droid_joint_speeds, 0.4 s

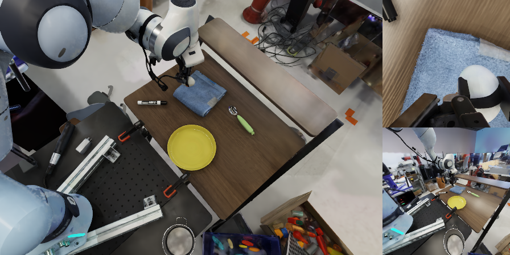R joints 25 37 -8 -109 7 147 73, 597 179 55, 0 0 -100, 87 49 0, 29. Camera 245 -275 821, 27 33 -91, 77 -64 0

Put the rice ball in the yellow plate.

[0.00, 0.01, 0.00, 0.01, 0.00, 0.00, 0.00, 1.00]
